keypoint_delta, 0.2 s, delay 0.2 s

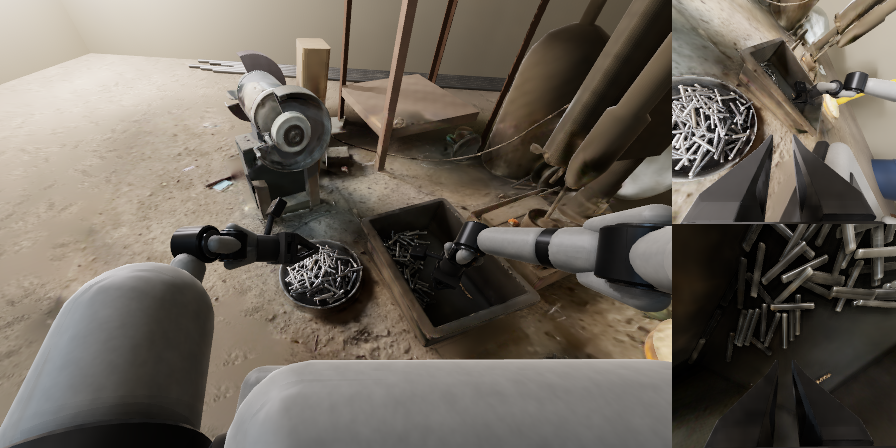R 292 688 421, -7 100 4, 52 1 86, 15. L -58 501 401, 83 45 33, 56 -68 -48, 23. Base. Camera 748, 0 72 69, 100 0 0

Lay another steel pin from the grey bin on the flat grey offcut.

R499510500499500496504500504 L500500500502497498497503502 B500500500
